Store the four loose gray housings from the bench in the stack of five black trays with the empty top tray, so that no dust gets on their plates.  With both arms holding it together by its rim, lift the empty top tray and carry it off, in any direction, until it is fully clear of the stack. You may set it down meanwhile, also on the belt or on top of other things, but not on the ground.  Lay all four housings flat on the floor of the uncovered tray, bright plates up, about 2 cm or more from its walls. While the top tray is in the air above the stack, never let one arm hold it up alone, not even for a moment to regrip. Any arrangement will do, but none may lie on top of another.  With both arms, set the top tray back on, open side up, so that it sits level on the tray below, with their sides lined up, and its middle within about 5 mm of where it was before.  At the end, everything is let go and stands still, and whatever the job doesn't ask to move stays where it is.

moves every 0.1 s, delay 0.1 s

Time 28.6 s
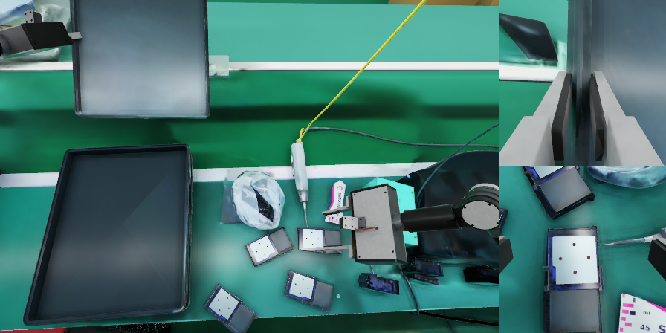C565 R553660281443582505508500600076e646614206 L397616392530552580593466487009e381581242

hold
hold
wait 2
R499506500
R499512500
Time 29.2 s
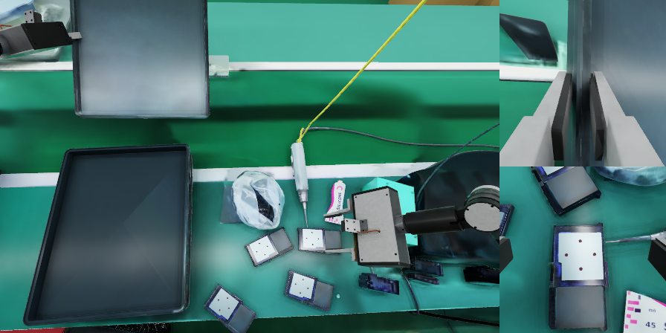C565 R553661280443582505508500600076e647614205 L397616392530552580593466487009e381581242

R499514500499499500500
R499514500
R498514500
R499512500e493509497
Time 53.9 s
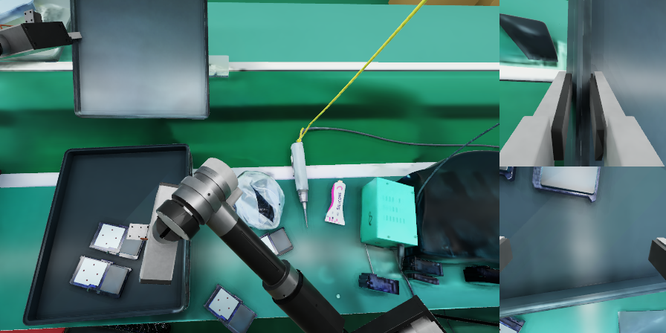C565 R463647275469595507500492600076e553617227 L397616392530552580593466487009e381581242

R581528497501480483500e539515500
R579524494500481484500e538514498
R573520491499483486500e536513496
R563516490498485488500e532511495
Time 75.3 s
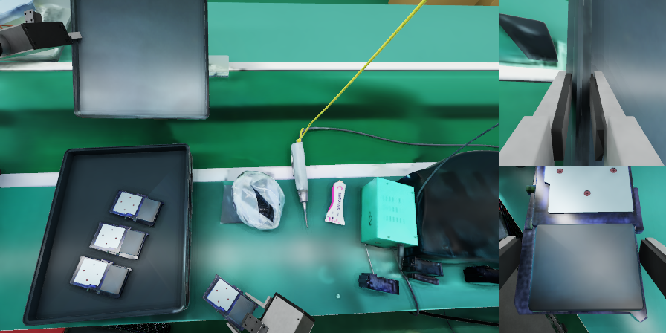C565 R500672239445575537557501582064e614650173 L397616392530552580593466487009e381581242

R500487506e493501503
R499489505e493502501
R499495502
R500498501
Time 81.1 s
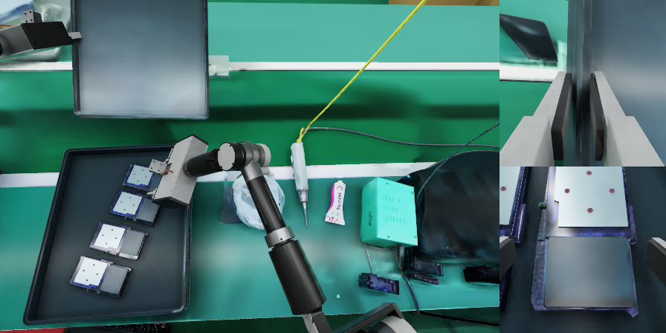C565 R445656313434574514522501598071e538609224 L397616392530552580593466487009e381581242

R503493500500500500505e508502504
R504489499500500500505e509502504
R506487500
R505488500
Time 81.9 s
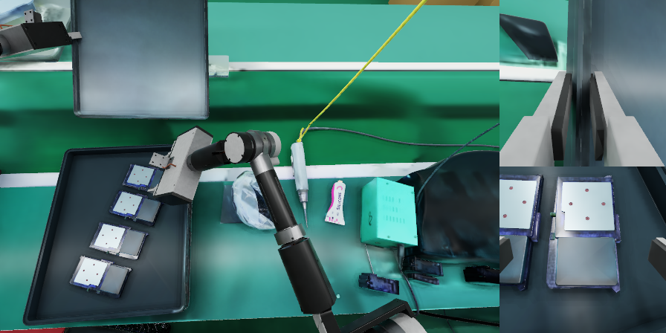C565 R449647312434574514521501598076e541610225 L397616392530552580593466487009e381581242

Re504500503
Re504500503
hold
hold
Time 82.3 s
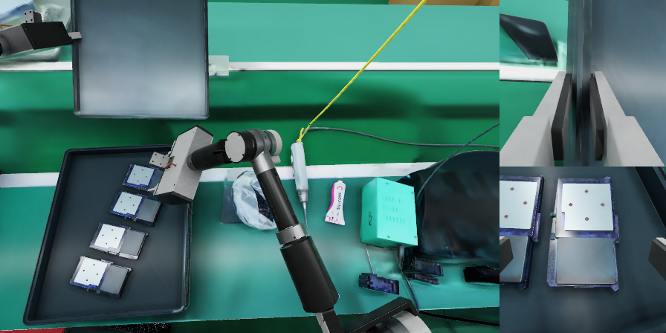C565 R449647312434574514521500598076e542611226 L397616392530552580593466487009e381581242

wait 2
R501501500500501499500e501500500
R502501503499503499500e500500500
R505503506499505498500e500499501
R507503509499508497500e501500501
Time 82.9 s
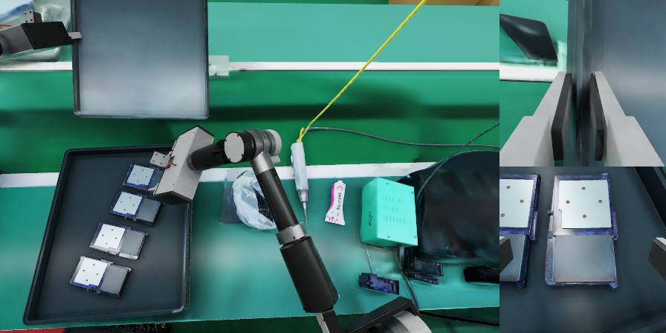C565 R450648313436575515524501597076e542611226 L397616392530552580593466487009e381581242

R509504512499511496500e502500501
R511504514500513496500e502500501
R512503517500515496500e502500501
R514502519500516496500e501499502
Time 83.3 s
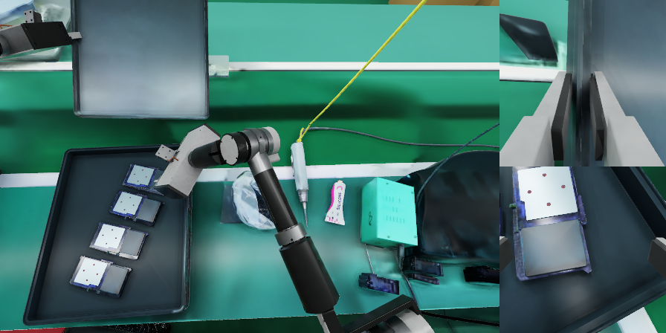C565 R454649320445579527545501590076e543611226 L397616392530552580593466487009e381581242

R516500520501518496500e501499501
R516497522503519497500e502500501
R516495523504519498500e503500502
R516493523504520500500e503500502
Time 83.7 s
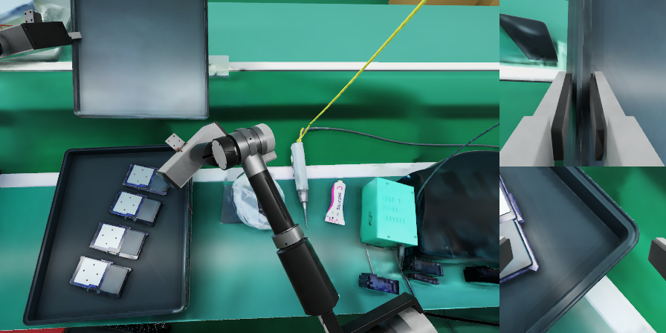C565 R460650328457580541565497576076e543611227 L397616392530552580593466487009e381581242

R517490524506520501500e502500502
R516487523507520502500e502500501
R515484522508519503500e502499502
R513481521509518504500e503499502
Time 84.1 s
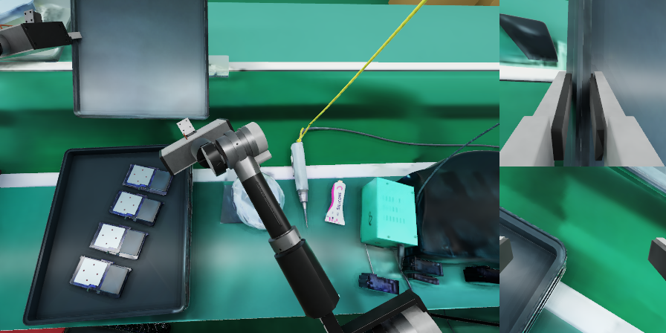C565 R467645339471575559586493551076e544611228 L397616392530552580593466487009e381581242

R511480520509516505500e503499502
R510478518510515506500e502500502
R508477516510514507500e503501501
R506478513510511507500e503500501
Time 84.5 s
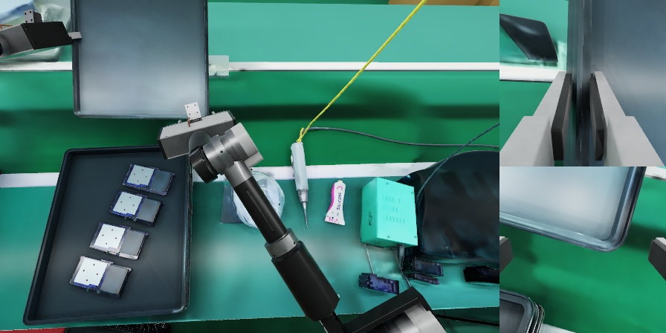C565 R472635348483562576597497524076e545610228 L397616392530552580593466487009e381581242

R504478512510510507500e503500501
R503480510509508507500e502499502
R501481507508506506500e502500501
R501484505507505505500e501500501
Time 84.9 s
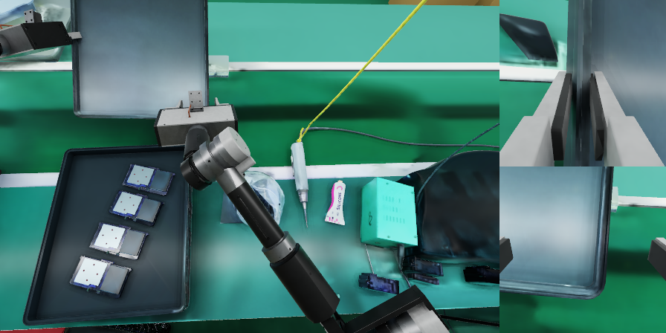C565 R474627353487551585599504513076e546610229 L397616392530552580593466487009e381581242

R500487504505504504500e501500501
R500491503504503504500e501499501
R499494502503501502500e501500500
R499498500e500500500
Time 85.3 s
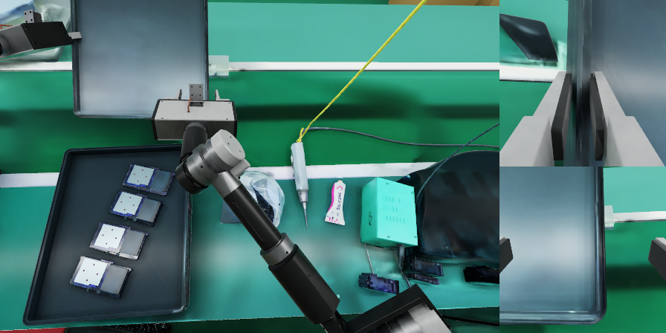C565 R474622355489544589599510508076e547610229 L397616392530552580593466487009e381581242

hold
hold
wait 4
R501505502500499504460
R502510505500497507460
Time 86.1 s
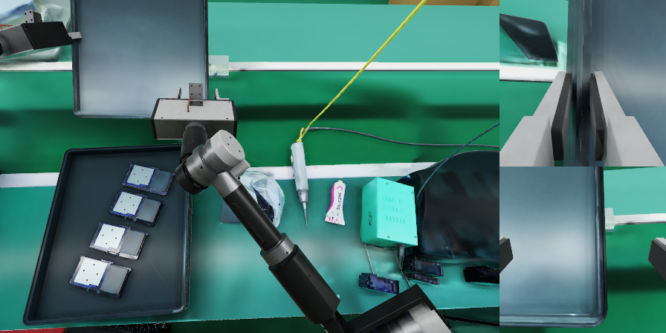C565 R474621355488542590599511508063e547611229 L397616392530552580593466487009e381581242

R505513506499496507484
R504512505499497506495
R505512506500497506500
R504512506500496507500
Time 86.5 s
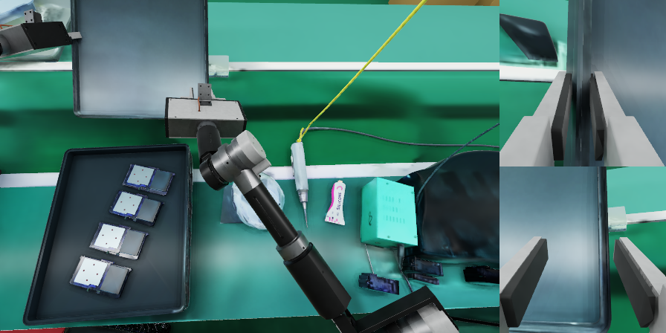C565 R474624358478540589597521514036e552614229 L397616392530552580593466487009e381581242

R505513506500497507500
R506512506500498506500e505507496
R504512506500497506500
R503512506500496507500 Le494498500
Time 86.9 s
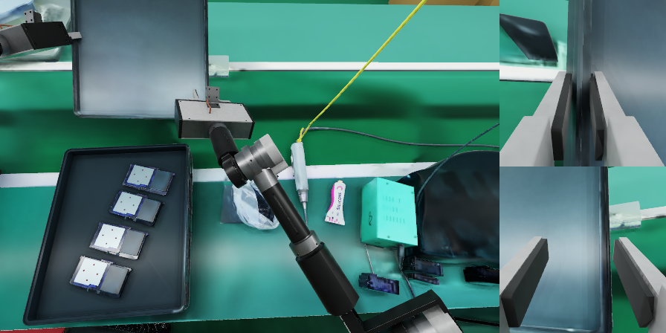C565 R476629360470538587593531519035e556617228 L397616392530552580593466487009e380581242

R505512507500496507500 Le493498500
R505510505500497505500
R499509505
R494510507
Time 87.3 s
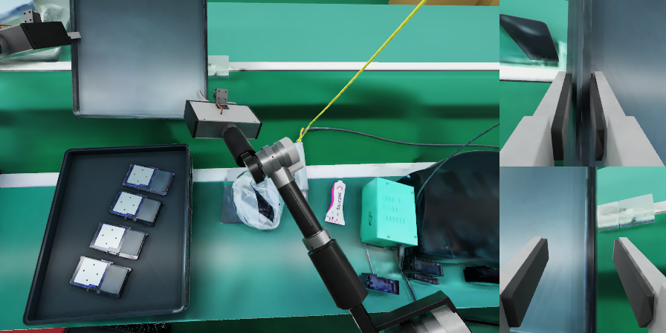C565 R477635363462535586589539523035e559618228 L397616392530552580593466487009e379581242

R493506505
R497504503
R499503503
R499502501500500500464
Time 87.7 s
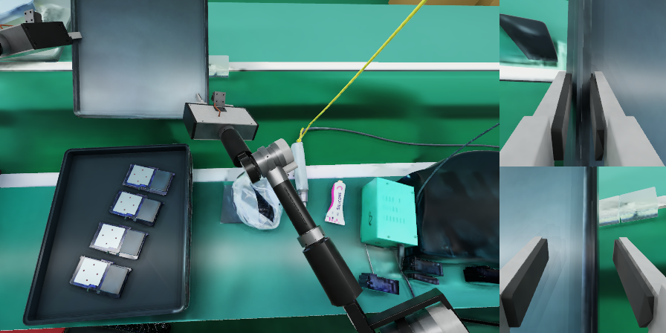C565 R476638365462536585589539523035e557617229 L397616392530552580593466487009e379581242

R500501500500500500464e496502497
R500500500500499500490
R499501500500499500492
R500500500501500499492
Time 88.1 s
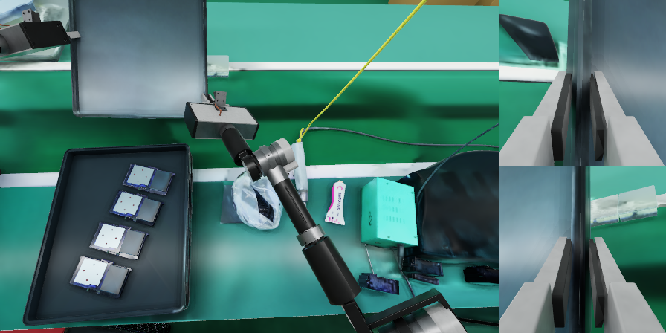C565 R476639365462536585589540523009e556617229 L396616392530552580593466488009e379581242

R500500500500500499492
R502498497500500498492 L500505497
R506496495501500494492 L500510494
R507497495501500493492 L499514493
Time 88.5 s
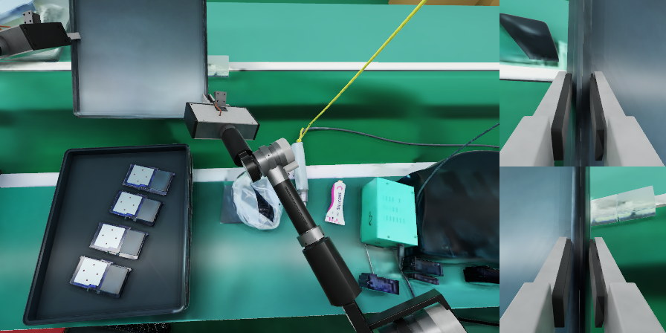C565 R477638364463537585590538522009e557617228 L397617391530552580593465488009e378583242

R508496495501500493492 L498515493e492517494
R505497496500500495492 L498510495e492511496
R501499493 L498506492499501500492
R499501488499499499492 L498505488
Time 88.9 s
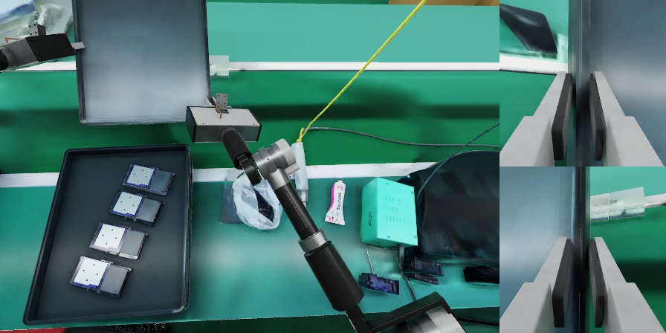C565 R478637361466539585592531522009e558620227 L397621388531552580592463488009e376592239

R499502486 L497506487499501501492
R499502486498500500492 L497507487498501502492
R498502486 L498505487
R499501487499500499492 L498504487499501501492
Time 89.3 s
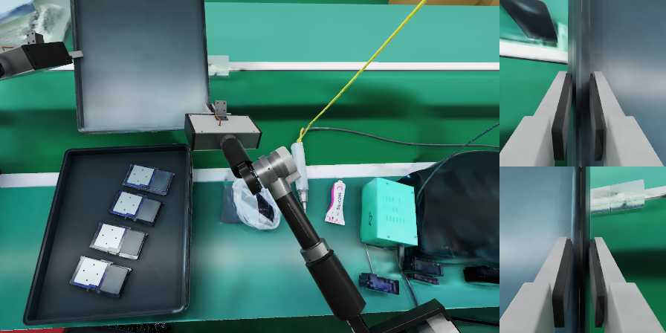C565 R478638355466542584592532522009e559623224 L397623382531554578592463489009e374598235

R499502486498500499492 L498505487498501501492
R499501486 L498505487
R499501492 L498503492
R499502492499499500492 L498504492499500501492
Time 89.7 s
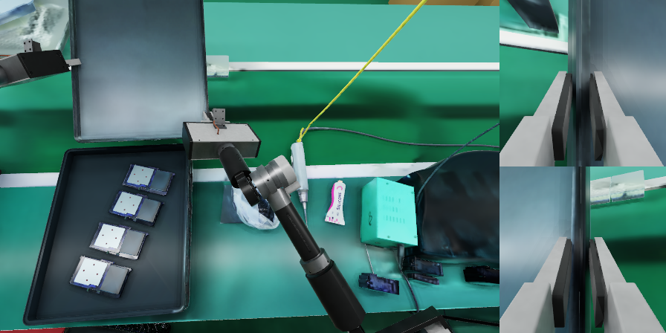C565 R478638350466544583592532521009e560626222 L396624377532556577592462490009e372604233

R499501488498500500492 L499504489
R499501487498500499492 L499504488499501501492
R498502487 L498505487498501501492
R498501486499500500492 L497504486
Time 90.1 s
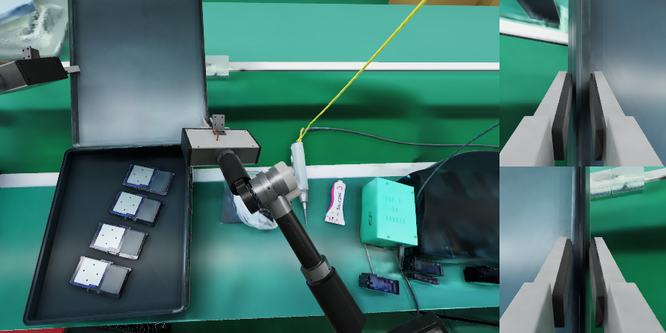C565 R478639345466546582592532520008e560628220 L396626373531558576592462491009e371608230

R498501486498500499492 L498504487499501501492
R499502486 L498505487498501501492
R498501487499499500492 L498504487
R499501492e506501501 L498503492499501502492
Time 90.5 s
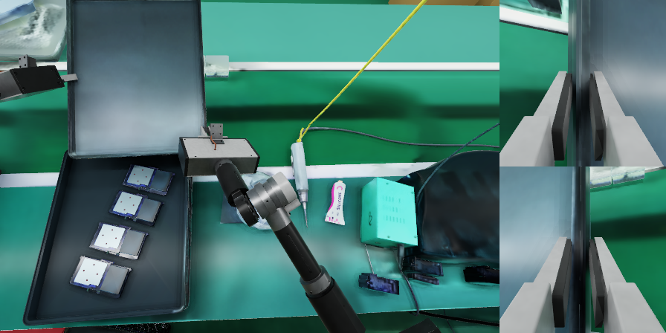C565 R477639339466548581593533519008e561631217 L395627366532560574592461492009e370612227

R499500492499500499492e506501501 L498503492
R499501488498500499492 L499503489499501501492
R498501486 L498505487
R498501487499500500492 L498504488499501501492
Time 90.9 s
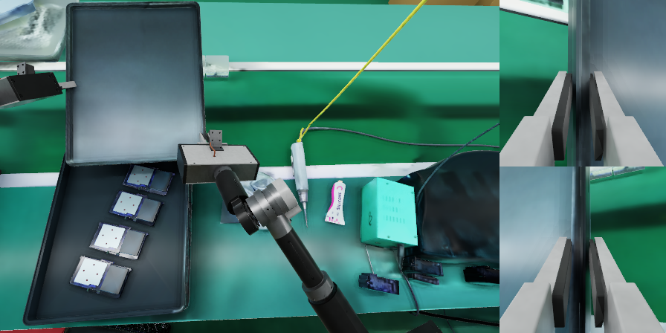C565 R477639335466550580593533519008e562632216 L395628362532561573592461493009e369615225

R498501491 L499504492
R498501492499500500492 L498503492499501501492
R498501488498500500492e505501500 L498503488
R497500486e506501500 L498504487499500501492
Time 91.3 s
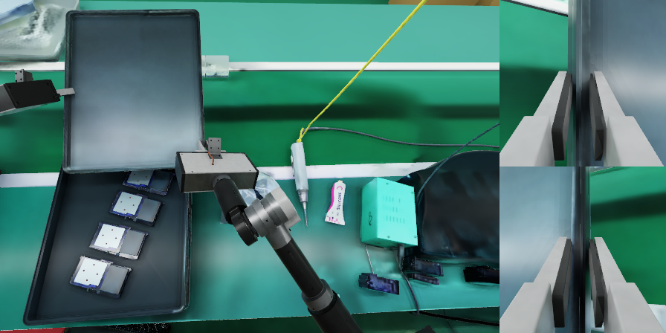C565 R476640329466552578593534517008e562634214 L394629357532563571592461493009e368618222

R498500487499499499492 L498505488498500501492
R499501492 L499503492
R499501492499499499492 L499503492499501501492
R498501488 L498504488
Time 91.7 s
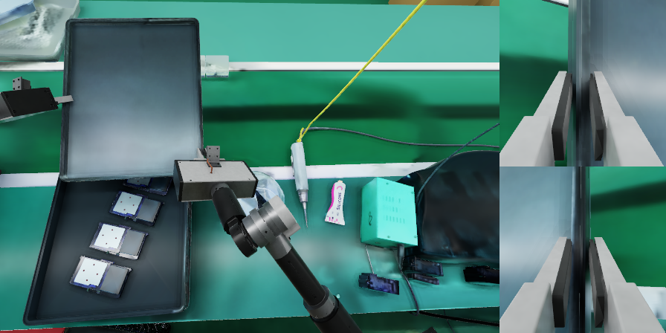C565 R476641325466554577592534517008e564635213 L394631354531564570592461494009e367620220

R498500486499500499492 L498504487499501501492
R498501486498500500492 L498505487498501501492e502507494
R497501486e504502499 L498504487e503507494
R498501487498499499492e505501500 L498504487499501501492
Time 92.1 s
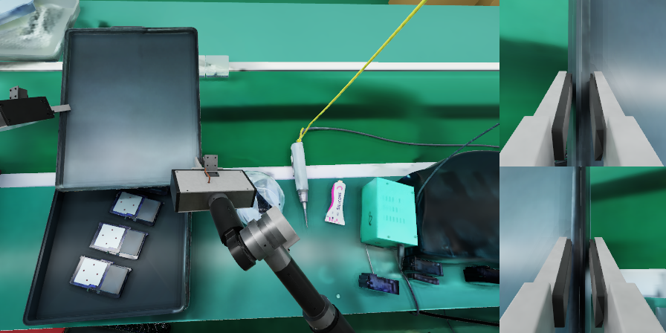C565 R475641319466556576593534516008e564636211 L394632348532566568592461495009e366623218

R499501487 L498505487498501501492
R498501487499500499492 L498504488498501501492
R498501492 L499503492
R498501491499499500492 L499503492
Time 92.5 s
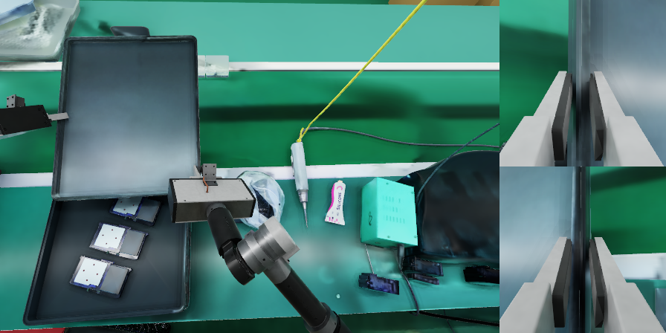C565 R475642314467558574593534515008e564637210 L393633343532568566592461496009e366625215

R499501488 L499503488499501501492
R499501487498500499492e504501500 L498505486
R498501486e503500501 L498505487498501501492
R498499487499499500492 L499505486
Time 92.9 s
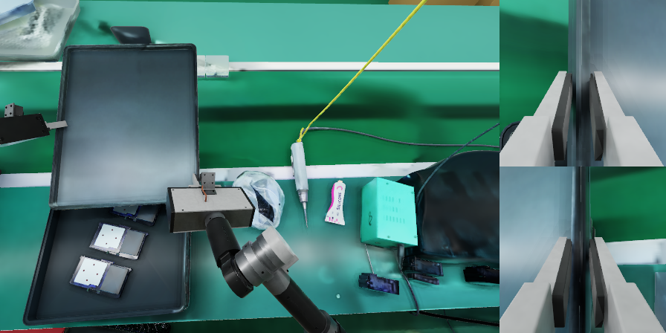C565 R474642308467560573593534514008e565638209 L393635337532570564592461497009e365628212

R498500487 L499503487499501500492
R498501487498500499492 L498504486498501500492
R498501487 L498504487
R497500486499499500492 L499504487499501501492
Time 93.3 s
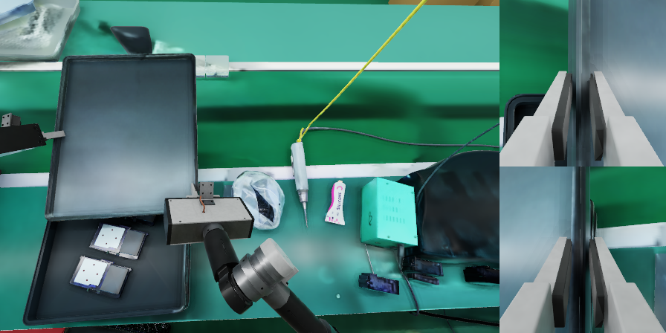C565 R474642303467562571593534513008e565639208 L392636332532571563592460498009e365630210

R498501486498499500492 L499505487498501501492
R499501487 L498505487
R498501487499500500492e503500501 L498504486499500501492
R498501486498500500492e503500502 L498504486498501501492
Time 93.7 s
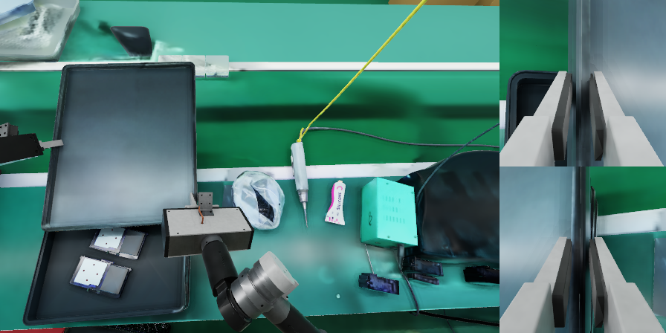C565 R474643296467564570593534512008e565640206 L392638326532573561592460499009e364632206

R498500487 L498505487
R498500487498500499492 L498504487499501501492
R498501487 L499504487498501501492
R498500488499499500492 L499504487
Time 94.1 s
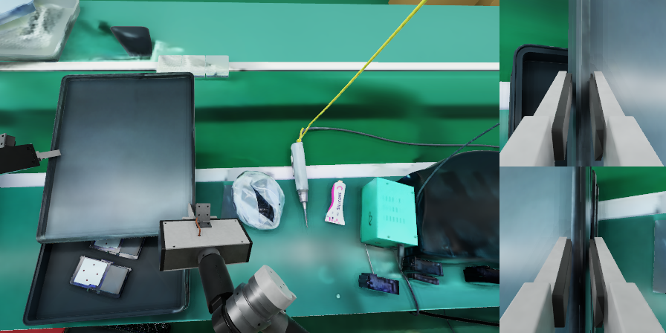C565 R473644290468566568593534511008e565641205 L392639320532575558592460501009e363634203

R498500487498499500492 L498503487499500500492
R498501487 L498505486498501500492
R497500486499500500492 L498505486498501501492
R498501486498500500492e502500502 L498504487498501501492e505505494
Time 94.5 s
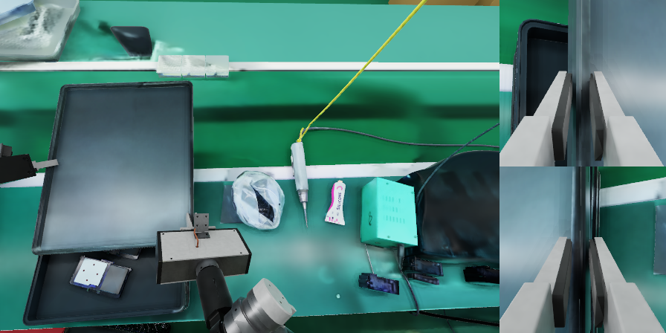C565 R473644284468568566593534510008e564641204 L391640314533576556591459502009e363636200

R498501487e503499503 L499504487e505506494
R499500488499500500492 L499504487499501500492
R499501488498500500492 L498505487
R498500488 L498504487498501501492
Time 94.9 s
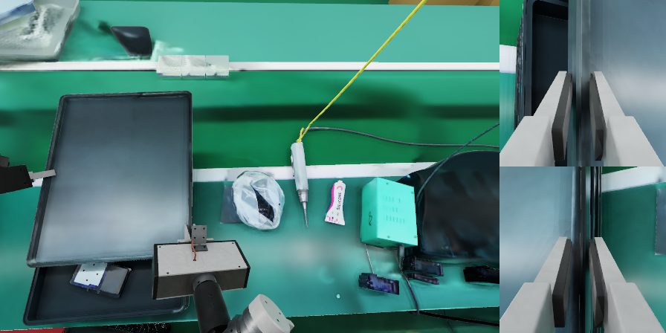C565 R472644279468569564593534510008e565642203 L391642309533577555591459503009e363638198

R498500487498500500492 L498504486
R498501486 L498504487499501501492
R498501487498500500492e501499502 L499505486498501501492
R498501487e501498503 L498505487
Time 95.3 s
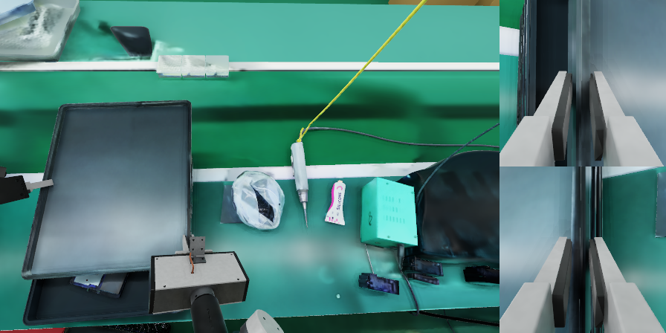C565 R472645273468571562593535508008e564642202 L390643303533579552591459504009e363640195

R498500488499499500492 L498504487499500500492e506505493
R498500487498499500492 L498505486498501500492e507505494
R499500488 L499504487498501500492
R498500488498500500492 L499504488
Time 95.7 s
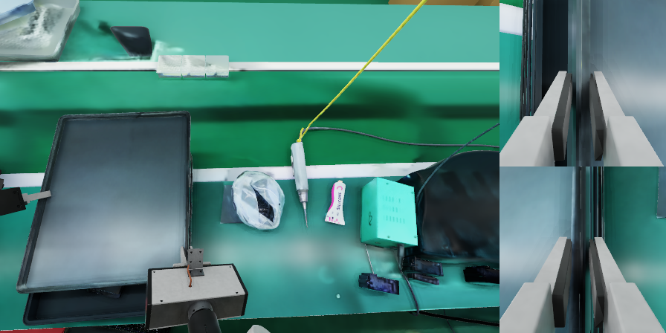C565 R471645267468573560593535508008e564643201 L389645297533580550591459505009e364642192

R498501487 L499504487499501501492
R497501487499500500492e500499502 L498504486498501501492
R497500488498500500492e501498504 L498504488
R499499490 L499504489499501501492
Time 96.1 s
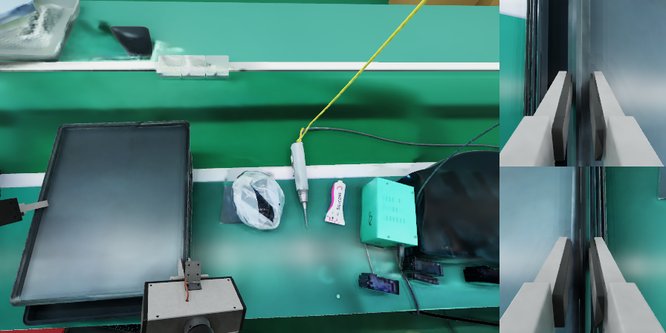C565 R471646261468575558594534506008e563643200 L389646291533581548591459506009e365643189

R499500491 L499504489498501501492e507503496
R498501491499500500492 L498503491e509503497
R498500492 L499503492499501500492
R498500493499499500492e501498504 L499503492
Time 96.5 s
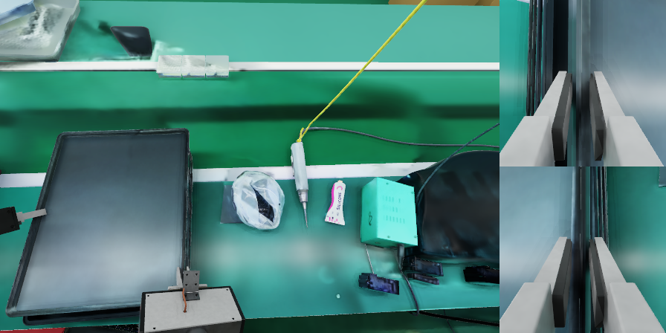C565 R470646258468576557594535506008e563643200 L389647288533582546591460507009e366645187

R499500494e502497506 L499502493
R500500496499500500492 L500502494
R499501496 L500503495499501501492
R499502497 L499504496e508502499
